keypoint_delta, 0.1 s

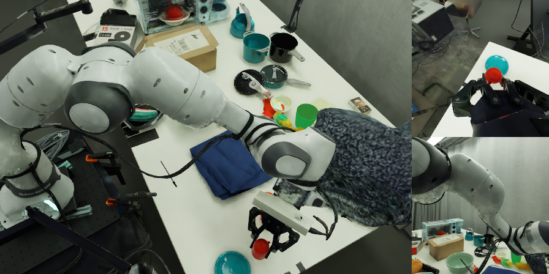R 146 845 246, -36 77 -52, -81 3 59, 41. Camera 929, 0 81 58, 100 0 0

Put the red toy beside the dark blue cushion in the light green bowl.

R498501500465500524529496476
